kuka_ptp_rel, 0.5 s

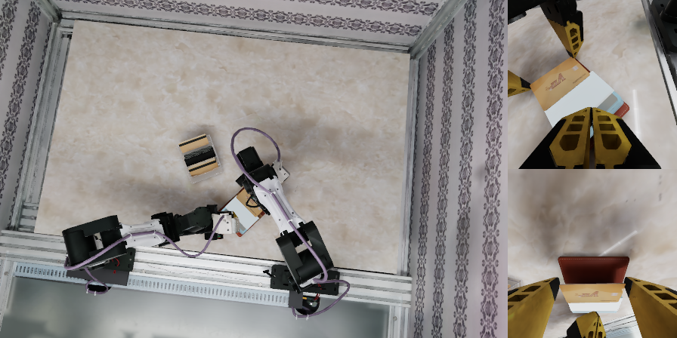R joints 32 99 60 -52 -3 72, 234 -141 36, -4 3 -100, -63 -78 0, 84. L joints -64 102 33 32 6 15, 151 -77 29, 23 -77 -60, -97 -17 -14, 0. Camera 55 -150 1451, 18 2 -98, 11 -99 0

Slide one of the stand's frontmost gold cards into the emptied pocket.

R: PTP_REL {A1 -2.09, A2 1.63, A3 0.41, A4 0.30, A5 -1.60, A6 -1.54}
R: GRIP(79.8)
L: PTP_REL {A1 -0.82, A2 -1.52, A3 -0.14, A4 -1.52, A5 -0.98, A6 -0.31}
